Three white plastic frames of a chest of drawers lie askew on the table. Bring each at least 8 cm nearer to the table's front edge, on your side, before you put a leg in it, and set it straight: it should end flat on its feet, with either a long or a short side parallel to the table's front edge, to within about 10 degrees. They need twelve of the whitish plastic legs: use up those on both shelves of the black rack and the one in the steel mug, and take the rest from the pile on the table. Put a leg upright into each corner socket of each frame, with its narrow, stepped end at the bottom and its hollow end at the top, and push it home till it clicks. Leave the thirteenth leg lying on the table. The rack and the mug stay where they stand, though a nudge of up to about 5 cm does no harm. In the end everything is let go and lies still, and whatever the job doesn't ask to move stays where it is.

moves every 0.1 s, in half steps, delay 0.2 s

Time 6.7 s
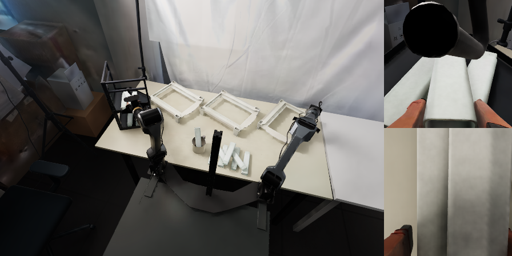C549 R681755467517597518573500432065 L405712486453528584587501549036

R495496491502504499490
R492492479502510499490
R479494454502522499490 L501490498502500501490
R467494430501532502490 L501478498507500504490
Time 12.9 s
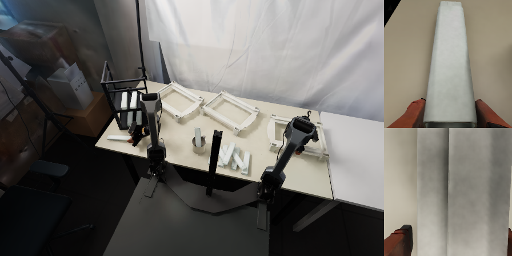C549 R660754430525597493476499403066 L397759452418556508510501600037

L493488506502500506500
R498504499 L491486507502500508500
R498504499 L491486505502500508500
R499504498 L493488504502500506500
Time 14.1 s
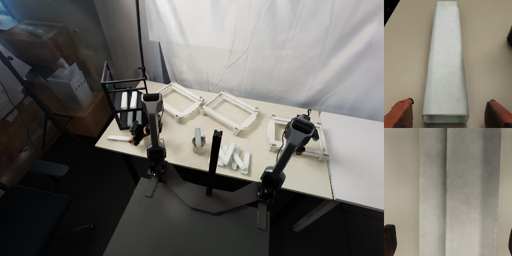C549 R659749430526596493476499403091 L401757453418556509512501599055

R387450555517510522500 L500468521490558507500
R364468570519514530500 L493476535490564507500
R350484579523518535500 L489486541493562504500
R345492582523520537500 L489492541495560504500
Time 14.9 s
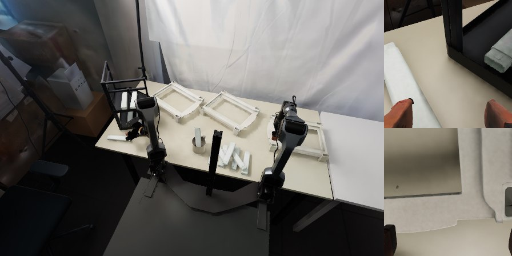C549 R622737449501600508464508407091 L400748459430553548561510579055

R346504588518524541500 L494508531505546496495
R346504588516524541500 L494508531505546496500
R350502585516526541500 L493504533509548495500
R351502582514528540500 L490500532512548497500
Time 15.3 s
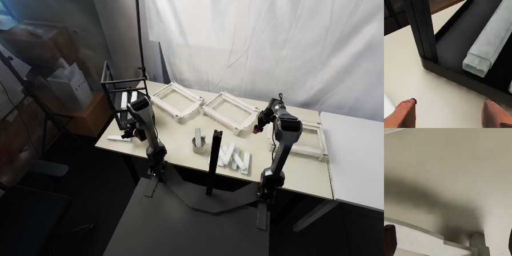C549 R597738462483597518453508412091 L398749463444553564578507562050

R371500572512526534500 L492500529512550497500
R389500563509524531500 L493500525512550499500
R421500545507520523500 L497500518510546499500
R447500534505516517500 L498500513508542500500
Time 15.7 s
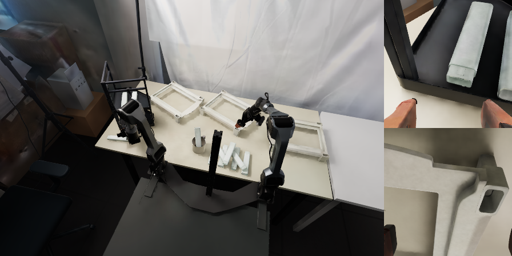C549 R574739473468591527441504419091 L396750468464549579592502540050

R473498522503510512500 L500500508506530498500
R486498517502506508500 L497500505504520499500
R493498512501504504500 L498500501502512499500
R495498510
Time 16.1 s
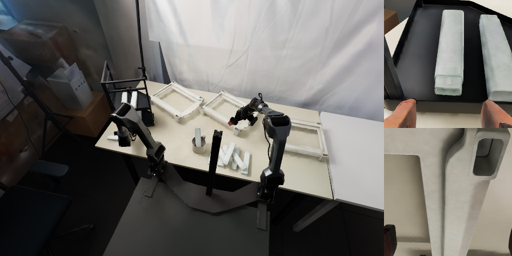C549 R566739477463588531436501423091 L395750470482545587598500520050

R496498507
R496498507 L496502501
R497500505 L494502502
R497500505 L496500501
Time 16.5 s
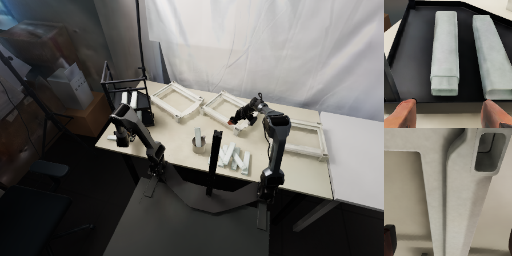C549 R566739478463587532435500424091 L396750470486545588599500516050

hold
hold
hold
hold
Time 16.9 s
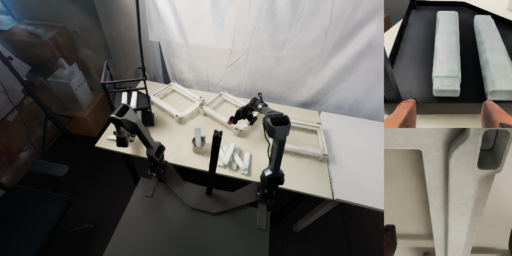C549 R566739479463587532434500425091 L395750470486545588599500516050

R498510501 L496506509
R495522504 L495510518
R490548507 L491520540
R488568508498500499500 L487526556500498500500
R482574509 L486528560
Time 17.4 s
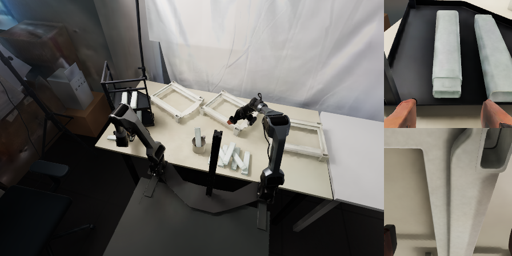C549 R565741480463587533433500425091 L395751472487545588599499515050

R480570510 L487526556
R482554509 L489522543
R486538508 L493518533
R491518507500498500460 L495514518
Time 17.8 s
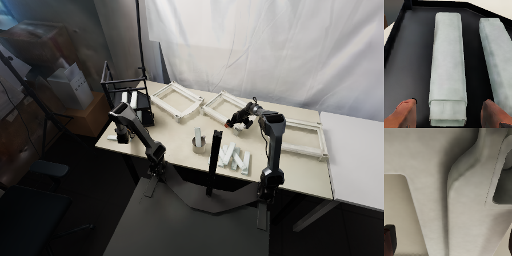C549 R562752482463587532433499426091 L393755481486544589599499516050

R497506505502496499460 L500514506
R501500502502498499460 L500512500
R500500500502498499460 L501512498
R502500499502498499460 L502512499
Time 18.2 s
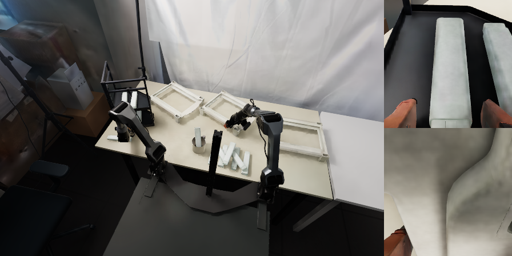C549 R560756482463587532433499426064 L392755484486543589599500516050

R502500499500498500460 L502512499
L501512498498498499460
L501510498498500501460
L501510496496500501465
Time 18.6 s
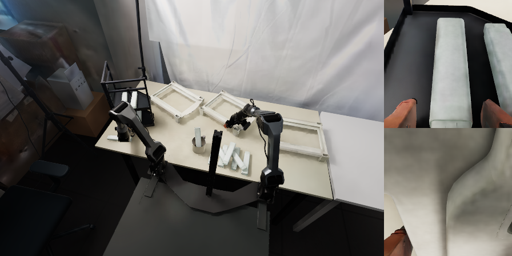C549 R560756482463587532434499425064 L392756485485543589599500516043

L501510496496500499470
L501510496496500499470
L501508496496500499470
R510494491500496500490 L501508496
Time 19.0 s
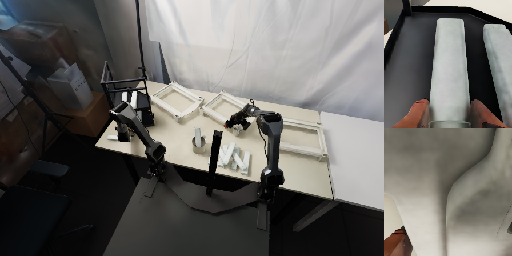C549 R560756482462587532434499425064 L392756485485543589599500516031

R517490480500492500490 L501508496
R533492457500482500490 L501496496
R545492439499474498490 L501484496
R554494426500466500490 L502472485
R555492422502464499490 L505460474
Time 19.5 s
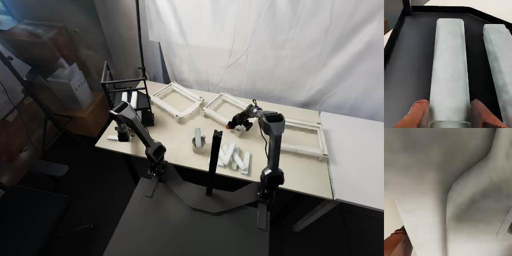C549 R564756479461587530438499422064 L392756485485543589599500516031

R558494419502460499490 L511458453
R557494417500460500490 L516456439
R558492421500460500490 L520456426504500501490
R557492423500460500490 L520454419504498501490
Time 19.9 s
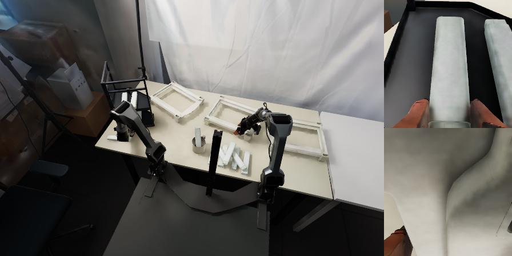C549 R574756467456587521454499411064 L392753479485548587599500517031

R542494438500468500490 L526450432491486505490
R529494454500476500490 L531448447478474510490
R513494471501486502490 L536444465470464513490
R504492484501492502490 L533444472470458511490
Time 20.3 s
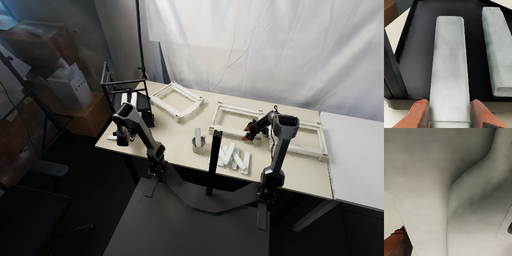C549 R584756456453587513472499404064 L396749466480553583598503522031

R499492490 L537444477474456503490
R496492493 L539444476478456496490
R496492493 L547444476482458487490
R496492493 L550442477486460479490
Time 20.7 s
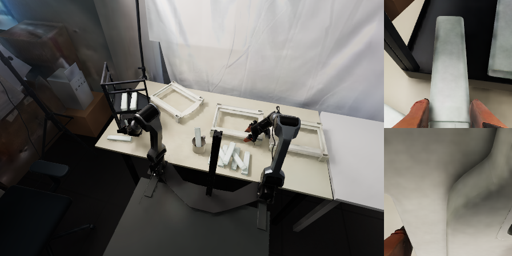C549 R585755455452587511476499403064 L402743460461568562591517539031

R496494495 L554434478488464472490
R498494499 L565432479488468464490
L574432477482472457490
L580434473479474454490
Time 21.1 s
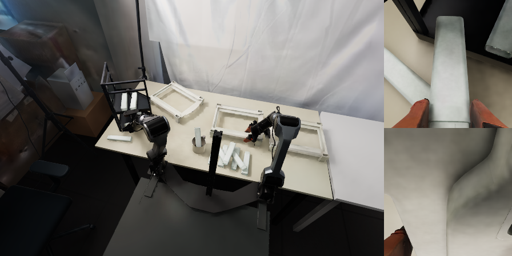C549 R585755454451587511476499403064 L410736454458581541582514556031

L579444471477478455490
L579454471475480455490
L559484481480484466490
L538512489485488475490
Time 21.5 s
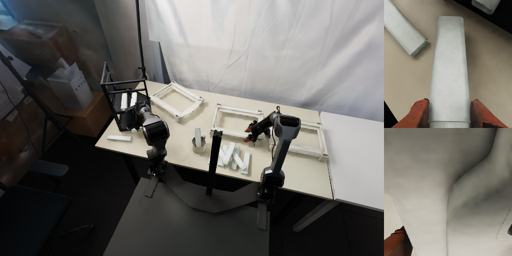C549 R585755454451587511477499403064 L422728448477595520575505566031

L527536492495494489490
L523548491
L525556485507496502490
L525552485512496505490
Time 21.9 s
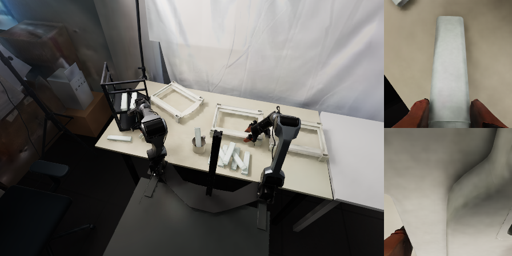C549 R585755454451587511477499403064 L430731443490599506572503569031

L527556478509496504490
L530558473
L521560477
L512560484
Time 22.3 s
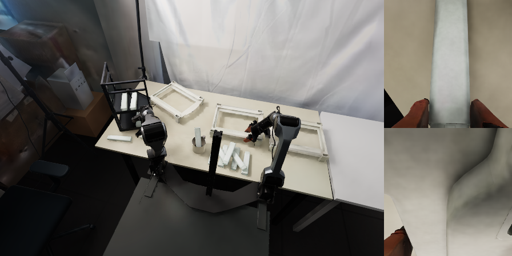C549 R585755454451587511477499403064 L435739440490599509571501570032

L506554492
L504548499505500503490
L502544501505500503490
L502542501506500505490
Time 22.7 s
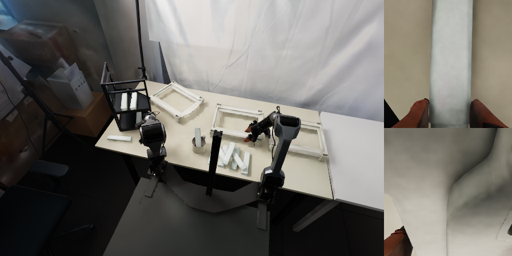C549 R585755454451587511477499403064 L439748436490599509571501570031

L502540501507500504490
L502538501507500502490
L501532502507500502490
L501526502
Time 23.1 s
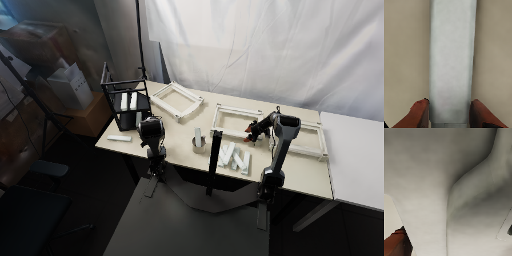C549 R585755454451587511477499403064 L440755435490599509571501570031

L499516504
L499508504
L499506504
L499506504
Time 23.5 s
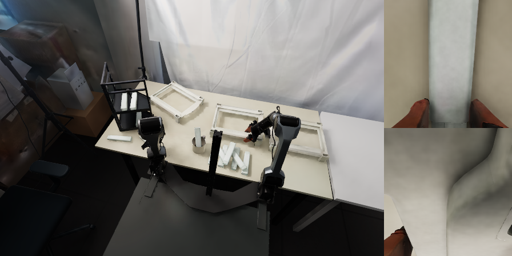C549 R585755454451587511477499403064 L440758435490599510571501570031

L499506504
L499506504
L499506502
L499506504
R500500500500500500528 L499506504504500501526
R500500500500500500528 L499506504504500501526
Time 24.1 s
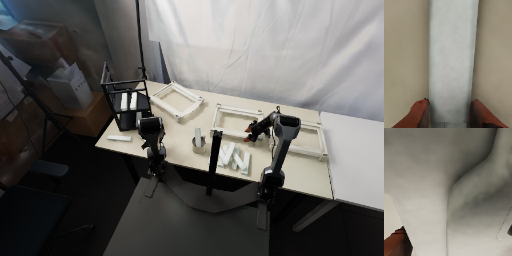C549 R585755454451587511477499403064 L440758435489599509571501570031

R500500500500500500523 L497506505504500501521
R501504496 L497500511507500502505
R500506494 L496496514507500502500
R498506494 L496496509505500503500
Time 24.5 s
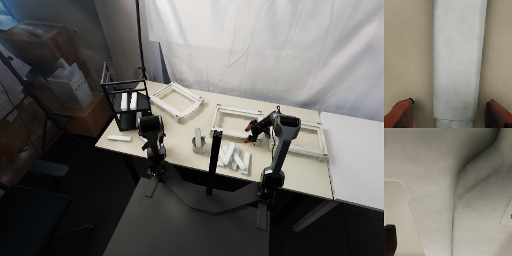C549 R585754454451587512477500403091 L440760433490599507571502570055

R499506496 L497498505
R499504496 L499498504
R499504496
R507492494 L500488500
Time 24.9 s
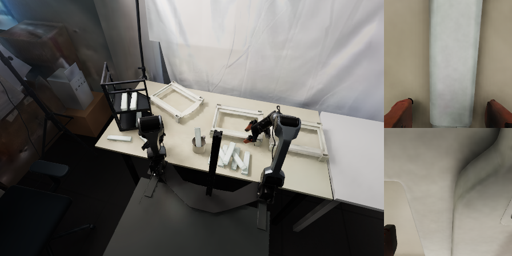C549 R585754454451587512477500403091 L440760435489599509571501570056

R512480492 L501478498
R528454490 L506456498
R543432490 L509438502500502500500
R533428486502490491500 L521428538499516502500
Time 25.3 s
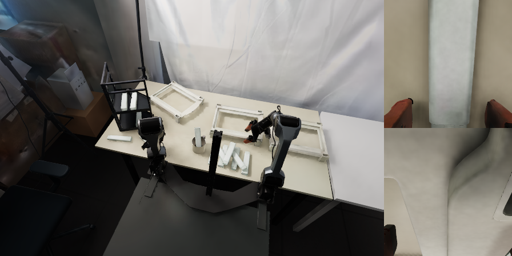C549 R585753453451586510477499403091 L440758435488599511571501570056

R515434479504478486500 L534426569498526507500
R484452467508458477500 L545436608498536515500
R463464459509442473500 L548448630500538521500
R445474453510430470483 L543464642501534527517
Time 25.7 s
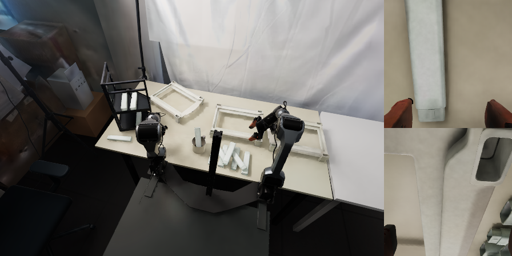C549 R589742450454588508485501401091 L444746442487598513578503562056

R441480453512426469483 L541470649502526529517
R438484451515424471477 L532476653509506524522
R436488450513422471485 L524478655511490518515
R435492448511422472485 L514484656517474510514
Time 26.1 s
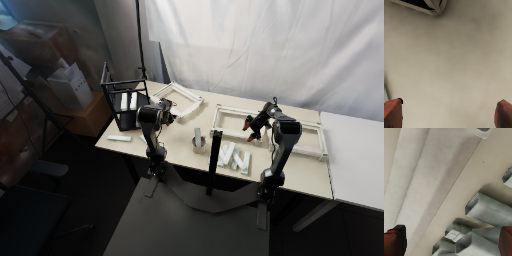C549 R580738443466594498523506403071 L451741467476596518588513546075

R435492448511422474492 L507488656521466502508
R437494447512424476500 L502494651525462499500
R439492449510424478500 L497496649524462497500
R448494457509434481500 L491500629522466498500
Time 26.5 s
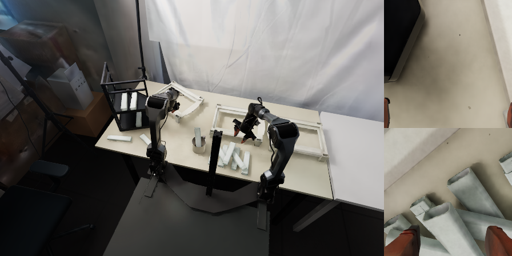C549 R568737434482598492564505423053 L455739493470592524581512558091

R457494465508444483500 L490500609520470496500
R471494477507460488500 L488500574514478498500
R482492488506474492500 L489500549508484500500
R491490498505486496500 L490498524504490501500
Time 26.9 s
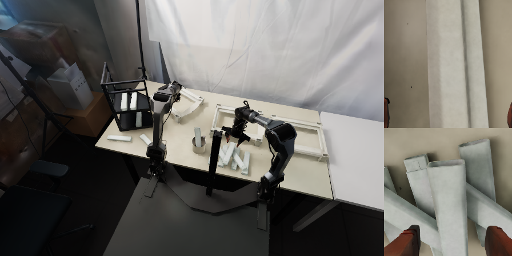C549 R558737426495599491588500452053 L456740515467589531570501571092

R497490505506494498500 L490498509
R498492509506498500500 L490496503
R498492509 L490496503
R498492509 L490496503
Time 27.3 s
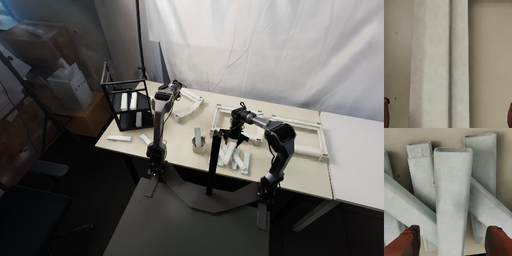C549 R557736424498600491591498459053 L455741519466588532567499574092

R500494508 L490496503
R498494509 L492496502
R498496509 L496498501
R498496507
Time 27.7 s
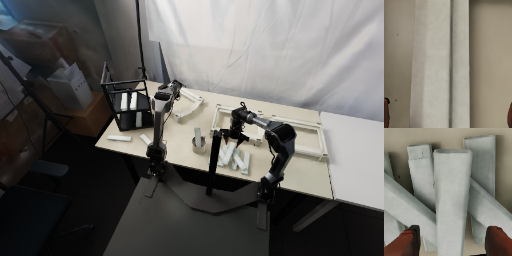C549 R557736424499600492591498460053 L455741519466588532566499575092

R499498502
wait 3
R501512502 L496508501494500495500
R501526502503500497500 L492514502489502491500
R503550503507502496500 L487532506477502479500
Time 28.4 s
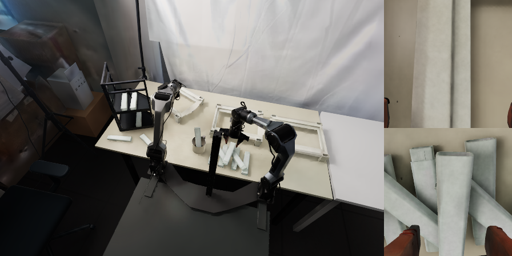C549 R557735425498600493592499460053 L454741519465588531566499575092

R505572503509502493500 L485548506470502469500
R504580501507502494500 L487560506474502474500
R504578501507502494500 L491566505482504482500
R504562499 L495558506491502490500
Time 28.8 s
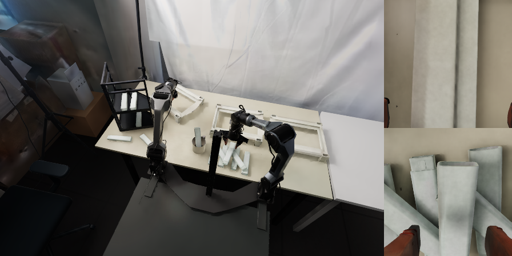C549 R557742426500600499591500459053 L451746521474594521565501576092

R503550497 L500546508498502494500
R503534497499500496460 L505524511503502495460
R505522494497500497460 L507510510503502497460
R506516492497500497462 L506504505503502497460
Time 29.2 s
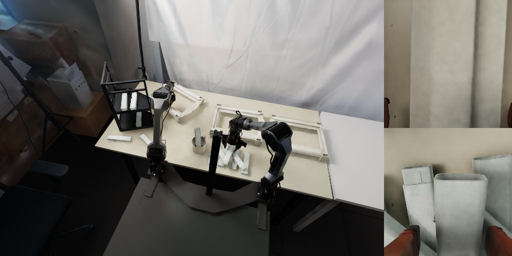C549 R557750427501600503591500459045 L449755521478597514565504576085

R506516492497502497465 L507502502501502496460
R506516492497502497465 L507502502501502498460
R506516492497502497465 L505502503501502498460
R504500493 L514498492501500498490
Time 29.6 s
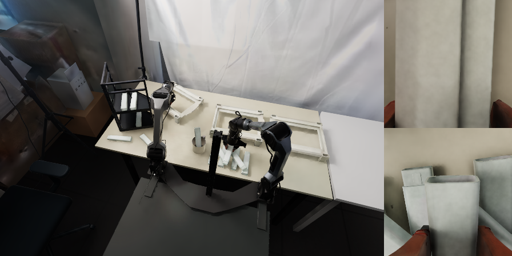C549 R557750427501600503591500459035 L449755521479597515566503575065

R504484493 L526492480501498498490
R511456501499500498490 L550494457501488498490
R516426512502500501490 L574496439501480498490
R538408552520500503490 L593496434501470498490
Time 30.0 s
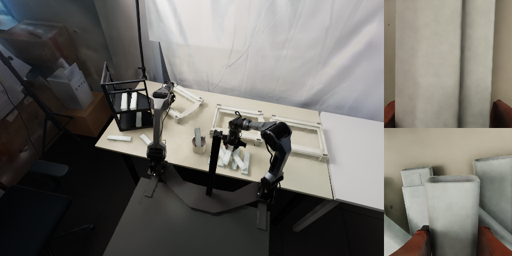C549 R557750427502600503591499459035 L450755519479597515565503576065

R560406587533500505490 L598496436501466498490
R581416616545498504490 L596496441501460498490
R591422630551496504490 L593496440500456500490
R595426641559496502490 L585496432500456500490
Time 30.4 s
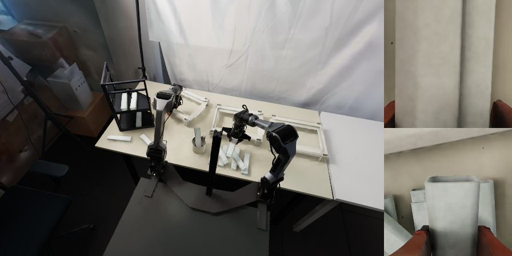C549 R563738435500599513591505458035 L464755510478597512554502584065

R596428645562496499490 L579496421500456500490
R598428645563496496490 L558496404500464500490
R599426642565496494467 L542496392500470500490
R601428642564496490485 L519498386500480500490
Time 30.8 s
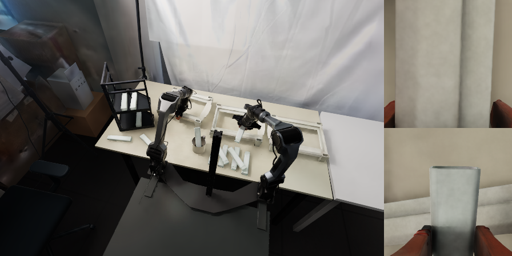C549 R579729456499591541591518462024 L478755500476597508534501594065

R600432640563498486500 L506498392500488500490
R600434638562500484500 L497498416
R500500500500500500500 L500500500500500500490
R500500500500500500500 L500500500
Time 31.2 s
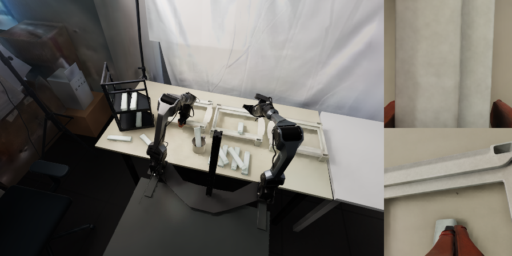C549 R595720479503573569593524471000 L481755482475597505524502597065

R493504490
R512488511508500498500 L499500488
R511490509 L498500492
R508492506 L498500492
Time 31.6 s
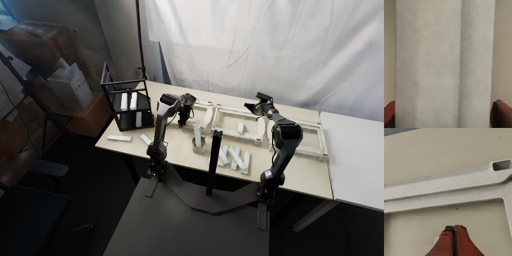C549 R596720480503571570592525471000 L481755482475597505525502597065

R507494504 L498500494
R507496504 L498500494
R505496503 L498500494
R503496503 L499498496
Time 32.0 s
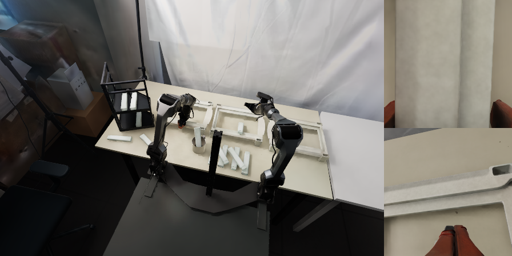C549 R596720481503570571592525471000 L481755481475597505525502597065

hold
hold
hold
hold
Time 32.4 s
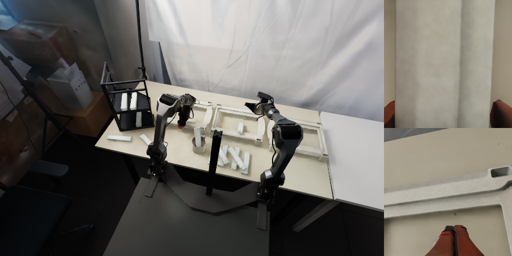C549 R597720481503570571593525472000 L481755481475597505525502597065

R493504498494498500500 L501500489500498500490
R486512494485498498500 L501502481
R467532480465494495514 L500502477
R449550467448492494509 L500502477500498500490
R430566453432490488540 L500502485500498500528
R421574444423490485540 L500502494500498500529
